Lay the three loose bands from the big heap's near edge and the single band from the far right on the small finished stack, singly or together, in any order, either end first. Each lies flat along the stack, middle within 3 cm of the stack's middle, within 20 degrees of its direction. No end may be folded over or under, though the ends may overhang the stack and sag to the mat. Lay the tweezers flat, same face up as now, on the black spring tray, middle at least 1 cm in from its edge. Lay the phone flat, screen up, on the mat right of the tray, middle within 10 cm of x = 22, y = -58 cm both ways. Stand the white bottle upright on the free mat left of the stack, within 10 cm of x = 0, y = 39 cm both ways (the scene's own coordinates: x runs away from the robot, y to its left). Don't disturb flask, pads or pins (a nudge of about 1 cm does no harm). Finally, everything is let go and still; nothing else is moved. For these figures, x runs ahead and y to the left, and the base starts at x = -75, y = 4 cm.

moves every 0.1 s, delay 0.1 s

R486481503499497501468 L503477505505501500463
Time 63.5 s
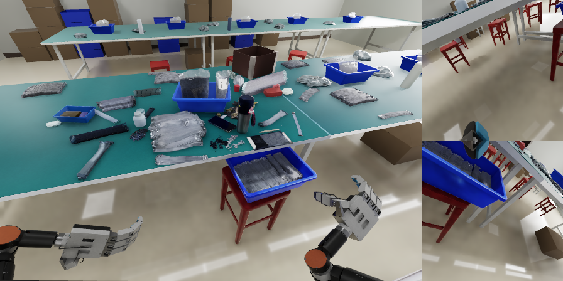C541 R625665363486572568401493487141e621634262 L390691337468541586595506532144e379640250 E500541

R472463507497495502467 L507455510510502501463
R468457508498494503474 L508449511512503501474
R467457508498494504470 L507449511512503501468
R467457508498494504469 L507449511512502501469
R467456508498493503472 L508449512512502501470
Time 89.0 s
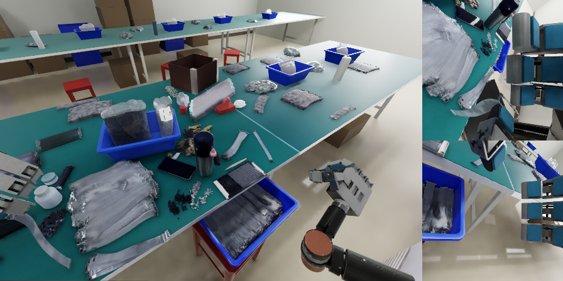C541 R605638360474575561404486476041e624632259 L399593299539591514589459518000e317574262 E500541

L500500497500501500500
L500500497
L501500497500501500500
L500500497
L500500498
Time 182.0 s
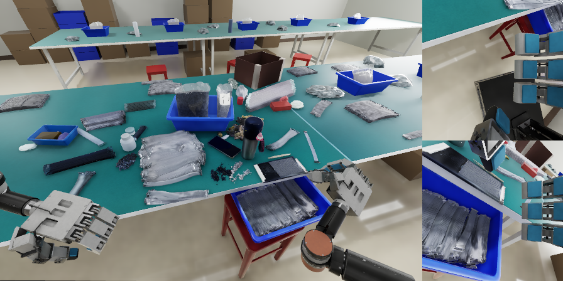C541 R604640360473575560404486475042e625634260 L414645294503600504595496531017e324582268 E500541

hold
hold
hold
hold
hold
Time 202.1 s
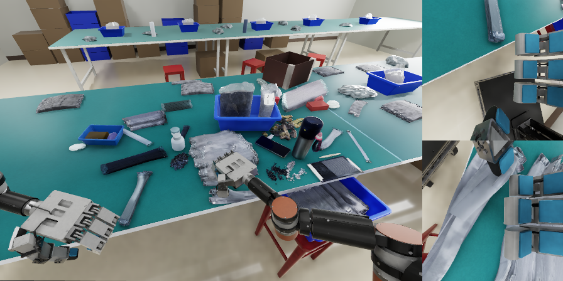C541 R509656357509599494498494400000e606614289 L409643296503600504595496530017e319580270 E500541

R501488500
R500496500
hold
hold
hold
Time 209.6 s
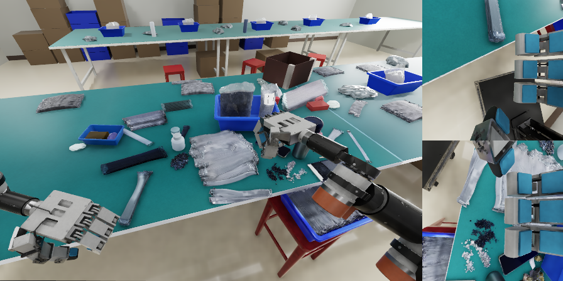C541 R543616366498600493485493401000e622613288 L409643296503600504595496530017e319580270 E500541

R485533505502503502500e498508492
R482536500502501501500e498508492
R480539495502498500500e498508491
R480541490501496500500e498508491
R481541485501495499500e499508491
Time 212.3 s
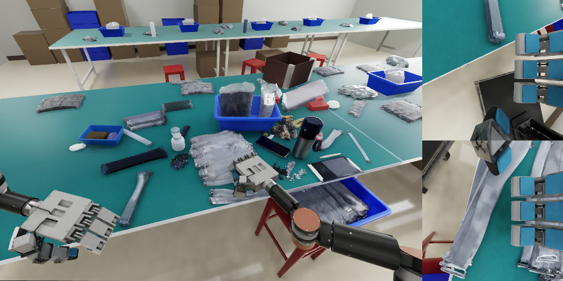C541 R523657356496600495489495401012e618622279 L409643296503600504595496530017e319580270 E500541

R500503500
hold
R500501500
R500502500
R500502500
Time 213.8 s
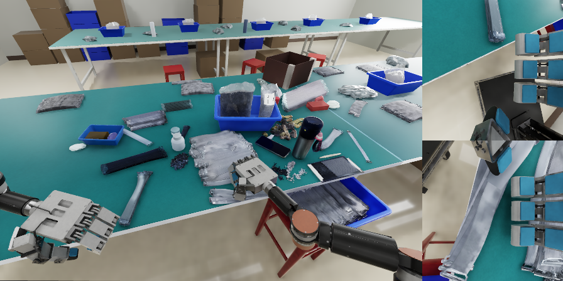C541 R523659356496600495489495401012e617623278 L409643296503600504595496530017e319580270 E500541

hold
R500501500
R500502500
R500502500500500500487
R500501500500500500487
hold
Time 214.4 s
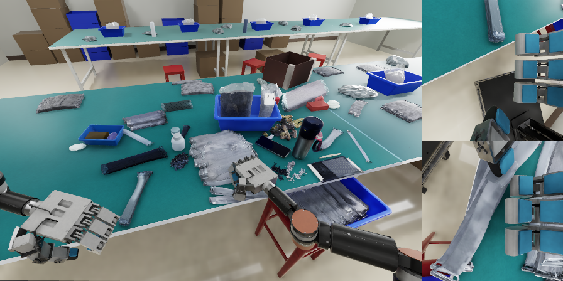C541 R523660356496600495489495401000e617623278 L409643296503600504595496530017e319580270 E500541

hold
hold
R499498500
R498495500
R496491500
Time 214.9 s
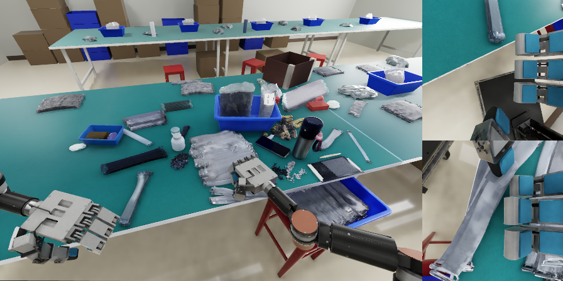C541 R523659356496600495489495401000e617623278 L409643296503600504595496530017e319580270 E500541

R495489500
R496483500
R497477500
R498485500
R499496500
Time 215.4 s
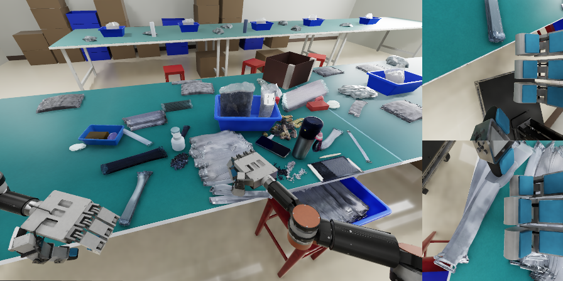C541 R521652356496600495489495401000e616621280 L409643296503600504595496530017e319580270 E500541

hold
hold
hold
R493492501500499500500
R486484500500498500500
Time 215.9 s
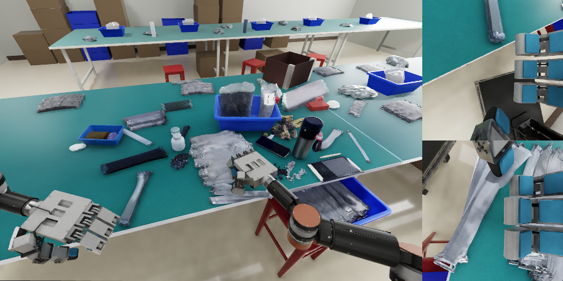C541 R521651356496600495489495401000e616621281 L409643296503600504595496530017e319580270 E500541

R484479500500497501500
R484479500500497501500
R485477501500496500500
R486474501500496500500
R489471501500496500500
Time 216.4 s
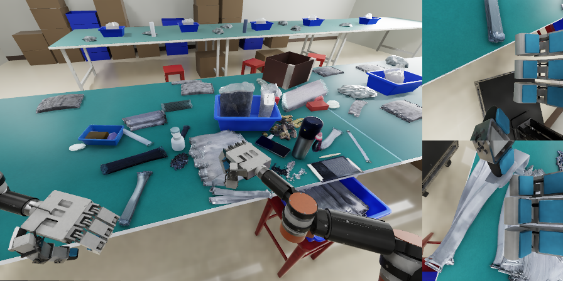C541 R513640357496600495495494400000e612616287 L409643296503600504595496530017e319580270 E500541

R491470501500496500500
R498469502
R504470501501498500500
R509481501e506498502
R512492502e507505496
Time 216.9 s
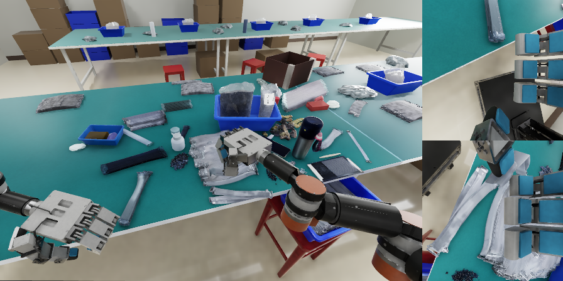C541 R512625357497600495501495400000e613608294 L409643296503600504595496530017e319580270 E500541

R512496500
R514496501
R510498501
R510499501
R512499500e507507493
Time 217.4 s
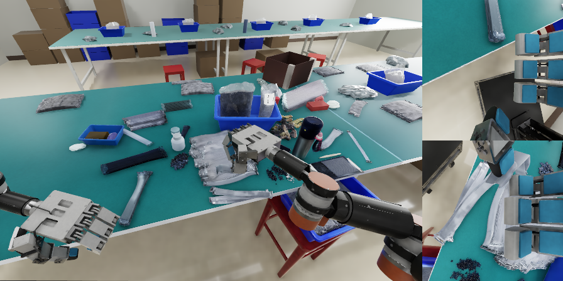C541 R518623357497600495501495400000e617609292 L409643296503600504595496530017e319580270 E500541

R514500501e508508492
R513500500
R511500500
R511500500
R512500501
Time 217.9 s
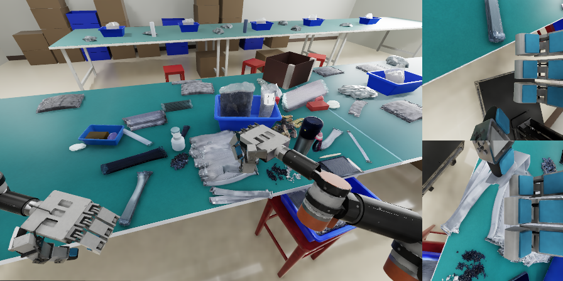C541 R524623357497600495501495400000e622611290 L409643296503600504595496530017e319580270 E500541

R512500501
R511500501
R510500501e505505494
R509500500e504505494
R506500499
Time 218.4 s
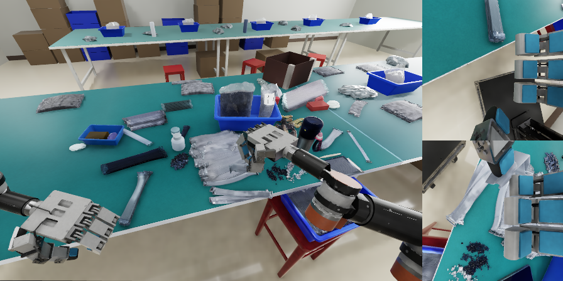C541 R530623358497600495501495400000e626612288 L409643296503600504595496530017e319580270 E500541

R507499500
R507499500
R506500501
R505500501
R504499500
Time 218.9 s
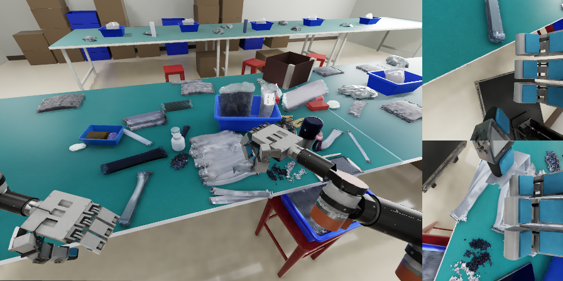C541 R534622358497600495501495400000e629612287 L409643296503600504595496530017e319580270 E500541

R504499500
R504500500
R504500500e500504496
R502500500e498504497
R501499500
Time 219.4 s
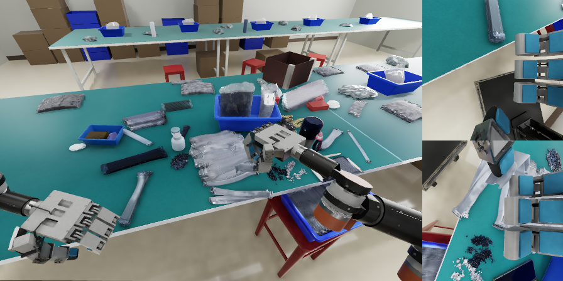C541 R536622358497600495501495400000e630612286 L409643296503600504595496530017e319580270 E500541

R502499500
R502499500
R502499500
R503499500
R503500500
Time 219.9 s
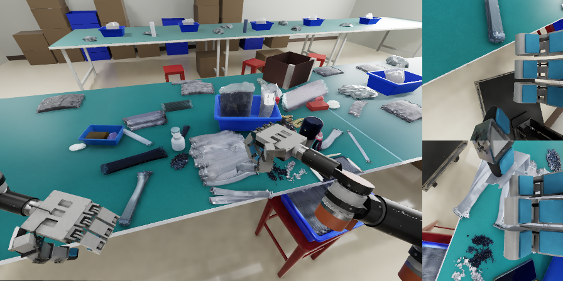C541 R537622358497600495501495400000e631612286 L409643296503600504595496530017e319580270 E500541

R502500500
R502499500
R503499500
R503499501
R502500501
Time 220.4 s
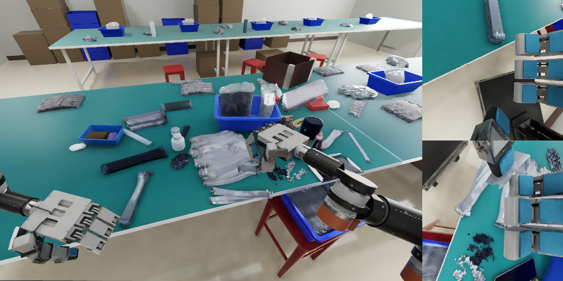C541 R538622358497600495501495400000e632612285 L409643296503600504595496530017e319580270 E500541

R501500500e498504497
Re497504497
hold
hold
hold
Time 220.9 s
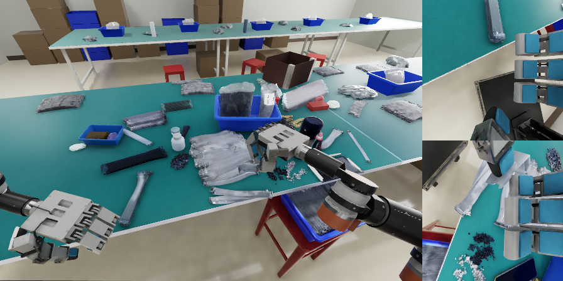C541 R538622358497600495501495400000e631613285 L409643296503600504595496530017e319580270 E500541

hold
hold
hold
B500506504
B500510507
B499515510
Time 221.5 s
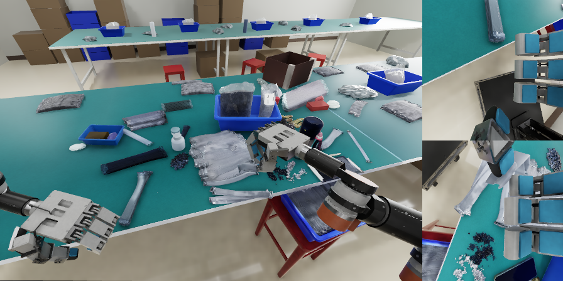C541 R538622358497600495501495400000e631613285 L409643296503600504595496530017e319580270 E500541

B498519512
B498520513
B497521514
B497521514
B496521514
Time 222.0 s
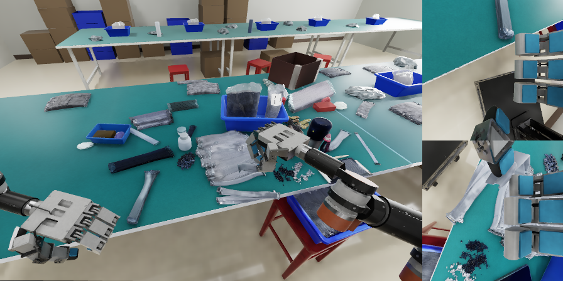C541 R539624358497600495503495400000e634616287 L412645293503600504594496532017e322582265 E500541

B496521514
B496521514
B496520514
B496520514
B496520514
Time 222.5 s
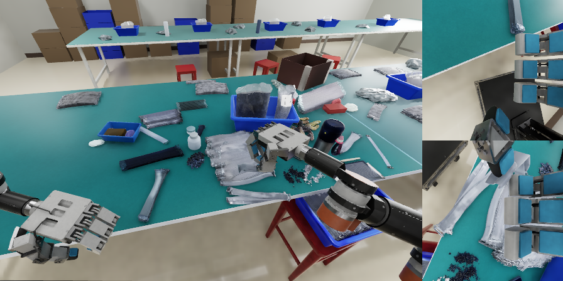C541 R541623358497600495502495400000e635615287 L413645295503600504595496532017e323582267 E500541

B496521514
B496521514
B496521515
B496521514
B496521514
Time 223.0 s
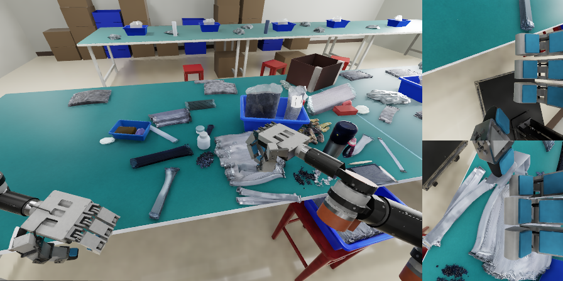C541 R541623360497600495501495400000e634614287 L412644298503600504595496531017e322581271 E500541

B496521514
B496521514
B496521515
B496521515
B496521515
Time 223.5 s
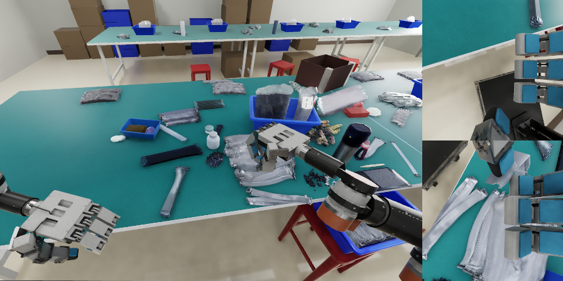C541 R539626363497600495501495400000e632618290 L410648301503600504595496531017e320585275 E500541

B496516511
B497511507
B497506504
hold
hold
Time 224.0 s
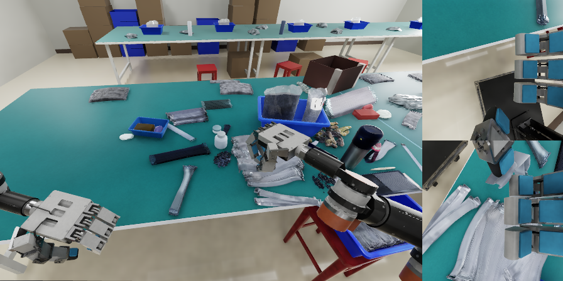C541 R543623358497600495502495400000e636615286 L414644296503600504595496531017e325582269 E500541

hold
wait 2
R503501504498502500500e499499501
R511505512495506499500e496497505
R519510521491510496500e491494509
R526515524487512494500e486492513
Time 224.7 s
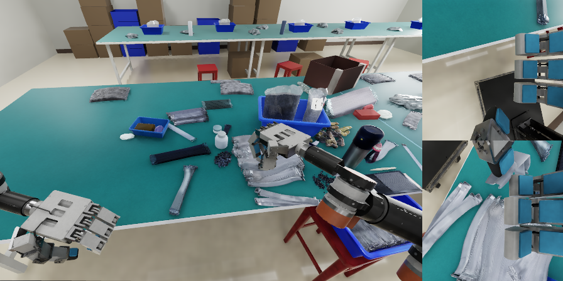C541 R547625362498599489495489401000e635614288 L414644296503600504595496531017e325582269 E500541

R528518519483513494500e484489515
R527520509479513493500e482487516
R523520497476510493500e480486516
R517517485475506494500e481485515
R512512477476502494500e482486513
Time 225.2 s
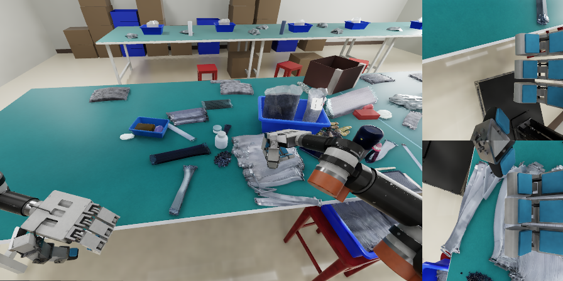C541 R561637366506587452471455415000e626608295 L414644296503600504595496531017e325582269 E500541

R506507474479499495500e484487511
R502503476484499497500e488490508
R501500485491499499500e494494504
R500499495497499500500e498497502
hold
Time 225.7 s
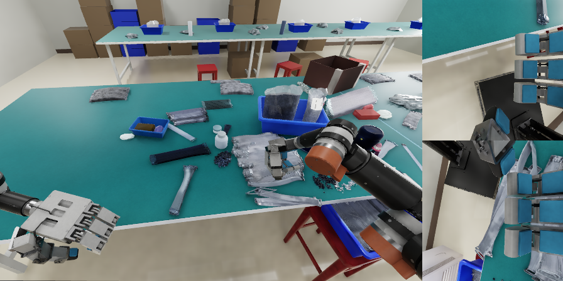C541 R564640355512569429468435431000e620603299 L414644296503600504595496531017e325582269 E500541

hold
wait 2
R498500501507502502514
R497500501514504503506
R498502500516504503500
R497501500516503504500
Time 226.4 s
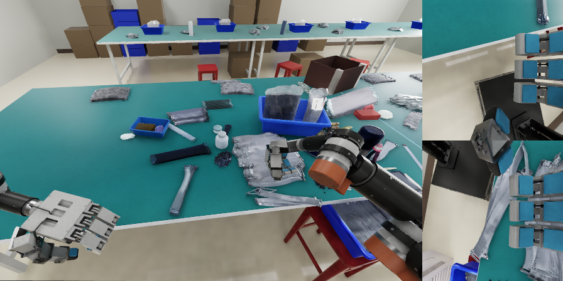C541 R563639356507579439467444424004e623609295 L414644296503600504595496531017e325582269 E500541

R497501499516503504510e505529474
R497502499516504504508e502529472
R496502499516503504511
R497502500516502502509
R497502501516502501518
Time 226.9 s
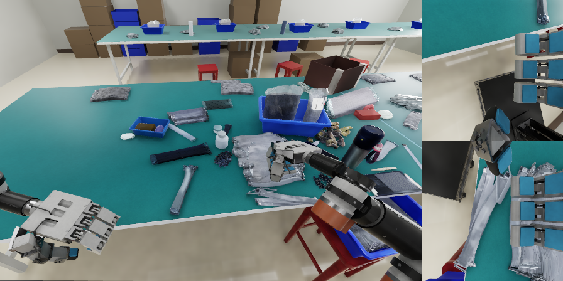C541 R561639357497594467465468412013e626622281 L414644296503600504595496531017e325582269 E500541

R496502501516502500515
R496502501516500498530
R496502501517499497524
R497502502516498496540
R497503503515497494531
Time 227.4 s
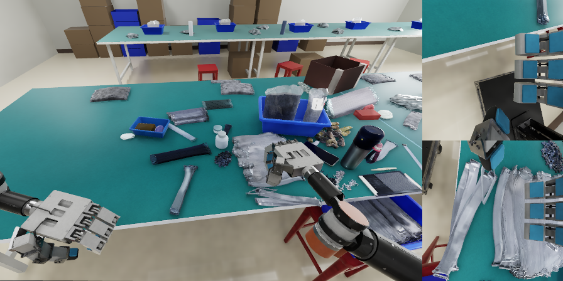C541 R559638358498600499464498407057e628631268 L414644296503600504595496531017e325582269 E500541

R495503504515495494540
R494504504514493494531
R498503503508496496516
R499504502503495498517
R495504502502492499516
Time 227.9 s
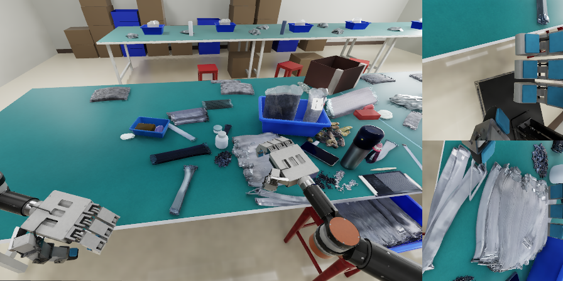C541 R556639360505598521474521406111e632632264 L414644296503600504595496531017e325582269 E500541

R497504504502492498508
R498503503501493499500
R498502503501494499510
R498502503501494499510
R498502502500494500506
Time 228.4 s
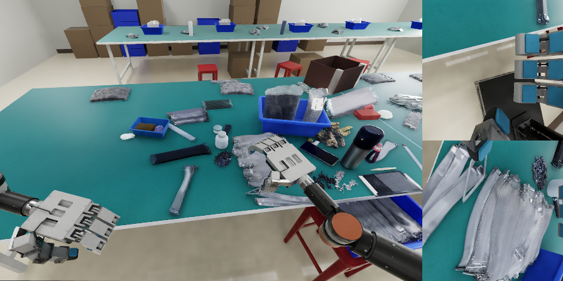C541 R553641361503597524488524404128e638629266 L414644296503600504595496531017e325582269 E500541

R498502502500495500500
R499502503500495499500
R499502502500495499500
R500501502501497500500
R499501502501498500510
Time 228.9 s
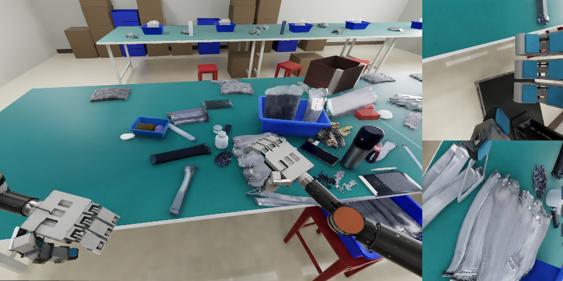C541 R552642362500597523497523403130e642626269 L414644296503600504595496531017e325582269 E500541

R499501501500497499510
R499501501500497499505
R499501502501497500500
R499501502500497500500
R500501502500497499500
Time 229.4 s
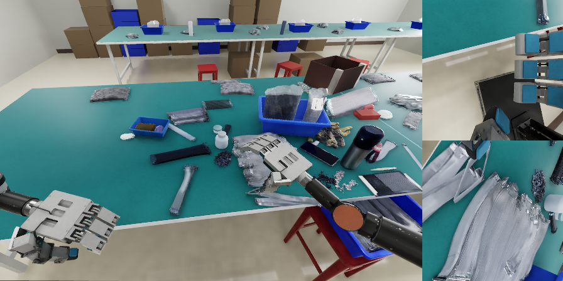C541 R551643362498597523502523403138e644622272 L414644296503600504595496531017e325582269 E500541

R499501501500497499500
R500502502501497499500
R499501502501497500500
R500501502501497499500
R499501501500497499500
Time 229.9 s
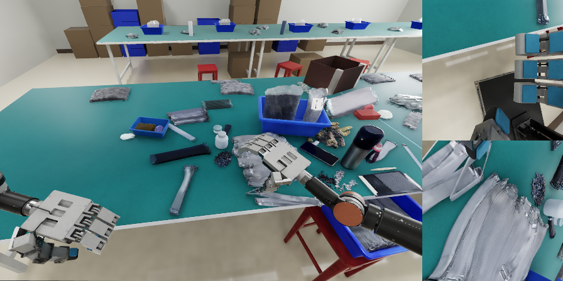C541 R550643363497597524508524403139e647618277 L414644296503600504595496531017e325582269 E500541

hold
hold
hold
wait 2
R500501501
R500502501
